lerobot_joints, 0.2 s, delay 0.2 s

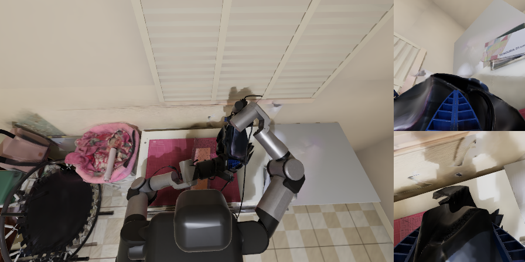R joints -95 -64 53 -79 -74 94 -38, 548 -264 295, 47 -13 -88, -26 -96 0, 87. L joints -55 21 -47 -115 -140 -43 -52, 332 -241 252, 25 -94 -24, -67 1 -74, 0. Camera 40 -7 1115, 49 -3 -87, -4 -100 1
{"right_j1.pos": -94.9, "right_j2.pos": -63.7, "right_j3.pos": 53.0, "right_j4.pos": -79.3, "right_j5.pos": -74.3, "right_j6.pos": 94.5, "right_j7.pos": -38.2, "right_grip.pos": 85, "left_j1.pos": -54.8, "left_j2.pos": 20.6, "left_j3.pos": -47.1, "left_j4.pos": -115.1, "left_j5.pos": -140.1, "left_j6.pos": -43.5, "left_j7.pos": -51.8, "left_grip.pos": 0}

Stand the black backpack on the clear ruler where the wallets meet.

{"right_j1.pos": -96.5, "right_j2.pos": -64.3, "right_j3.pos": 55.2, "right_j4.pos": -79.4, "right_j5.pos": -76.7, "right_j6.pos": 94.5, "right_j7.pos": -37.8, "right_grip.pos": 47, "left_j1.pos": -55.0, "left_j2.pos": 21.0, "left_j3.pos": -45.8, "left_j4.pos": -115.0, "left_j5.pos": -141.0, "left_j6.pos": -43.2, "left_j7.pos": -51.8, "left_grip.pos": 0}
